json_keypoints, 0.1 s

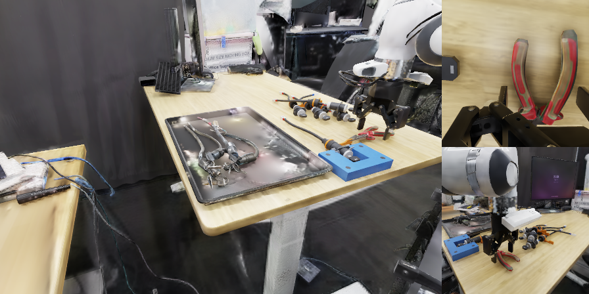R 406 -245 14, 0 0 -100, -97 24 0, 78. Camera 206 534 346, 66 -58 -48, -67 -74 -3
{"arm": {"points": [406.2, -245.1, 133.9, 453.8, -256.6, 13.8, 358.4, -232.8, 14.0]}}

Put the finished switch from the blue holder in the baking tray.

{"arm": {"points": [407.8, -242.1, 157.6, 455.5, -253.1, 37.5, 360.1, -229.5, 37.6]}}
